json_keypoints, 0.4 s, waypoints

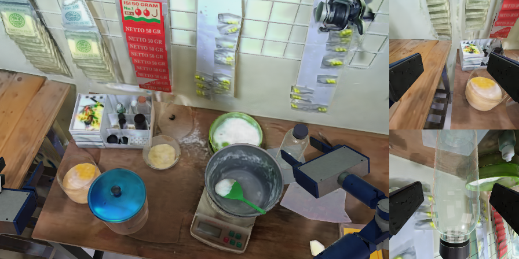R 561 -277 121, 70 44 -56, -53 85 0, 86. L 384 402 221, 92 2 -38, 1 -100 -2, 86. Camera 62 -47 1013, 51 6 -86, 11 -99 0
{"right": {"points": [477.1, -329.6, 188.7, 589.3, -321.6, 121.2, 533.3, -231.9, 121.6]}, "left": {"points": [272.7, 400.1, 266.7, 384.2, 349.1, 220.0, 383.0, 455.1, 221.8]}}

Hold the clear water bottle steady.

{"right": {"points": [499.9, -315.3, 175.9, 611.9, -307.5, 108.1, 555.9, -217.9, 108.3]}, "left": {"points": [272.7, 400.1, 266.8, 384.2, 349.1, 220.0, 383.0, 455.1, 221.8]}}
